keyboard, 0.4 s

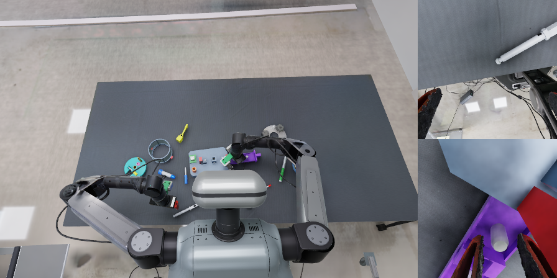R 114 1158 393, -1 100 0, -61 -1 79, 25. L -214 1062 131, 6 98 -18, 98 -9 -17, 92. Camera 1189, -2 92 40, 100 2 0

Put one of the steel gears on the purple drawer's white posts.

R> a1 r37 w1 z35
